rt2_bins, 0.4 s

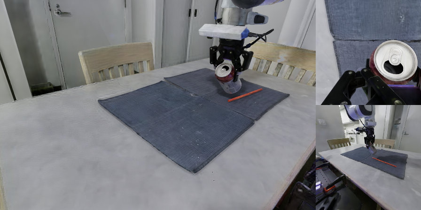R 516 -91 107, -5 -5 -100, 100 2 -5, 64. Camera 192 508 330, 66 -59 -48, -65 -76 4

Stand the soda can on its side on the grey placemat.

0 163 107 124 89 127 125 72
